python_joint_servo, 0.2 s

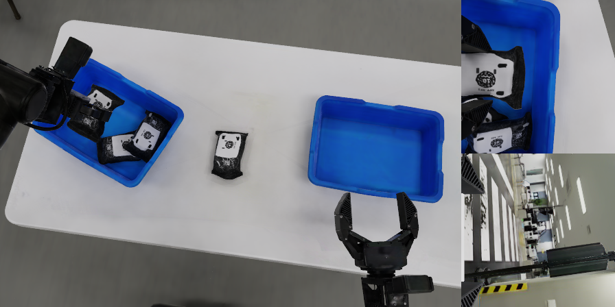R joints 38 0 -9 -128 -15 -7 19, 399 -238 273, 98 17 10, 18 -98 -12, 103. L joints -58 56 -53 -79 63 71 -8, 539 387 121, 32 -11 -94, -33 -94 0, 60. Camera 145 2 1110, 31 5 -95, 14 -99 0
right.servo_j([0.656, -0.001, -0.162, -2.233, -0.270, -0.130, 0.327])
right.gripper.move(0.103)
left.servo_j([-1.007, 0.971, -0.918, -1.380, 1.095, 1.235, -0.133])
left.gripper.move(0.060)

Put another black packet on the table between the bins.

left.servo_j([-1.006, 0.976, -0.915, -1.383, 1.097, 1.231, -0.132])
left.gripper.move(0.019)
